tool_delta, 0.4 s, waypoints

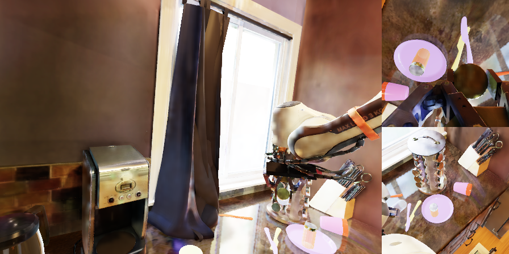R 365 285 654, 22 94 25, -91 10 40, 45. Camera 538, 1 10 100, 100 -8 0

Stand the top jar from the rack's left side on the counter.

R636541495497562470459
